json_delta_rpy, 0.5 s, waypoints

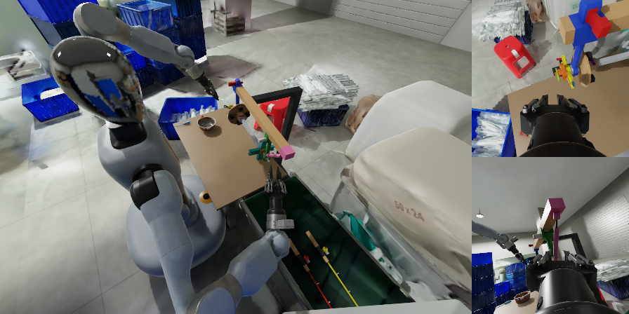R 452 -245 668, 47 80 37, 88 -40 -26, 28. L 468 347 681, 50 -7 -87, -35 -93 -12, 23. Camera 75 -585 1304, 32 57 -76, 87 -49 0

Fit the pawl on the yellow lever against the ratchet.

{"right": {"position": {"x": 0.0, "y": 0.2, "z": -0.1}, "rotation": {"roll": 0.1, "pitch": 0.0, "yaw": 0.0}}, "left": {"position": {"x": -74.8, "y": 43.8, "z": -5.8}, "rotation": {"roll": 22.5, "pitch": 2.1, "yaw": -25.0}, "grip": 0.24}}
